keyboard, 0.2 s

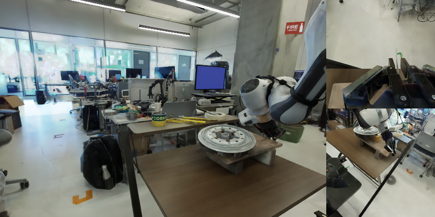R 523 273 708, 60 72 35, 47 3 -88, 19. Camera 358, 0 20 98, 100 -2 0

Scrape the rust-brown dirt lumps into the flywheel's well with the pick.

-
